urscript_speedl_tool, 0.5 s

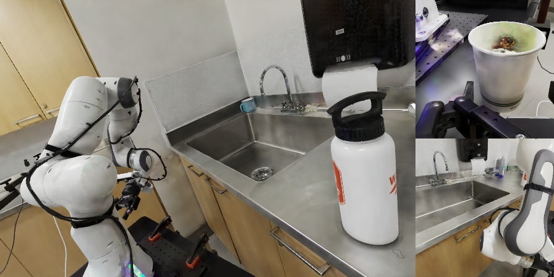R -564 446 699, -31 32 -90, -94 1 33, 88. Camera 400, -10 31 95, 95 32 0

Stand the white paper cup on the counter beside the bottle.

speedl(in_tool([0.018, 0.001, 0.058, 0.00, 0.00, -0.01]), a=5)
rq_move(0)
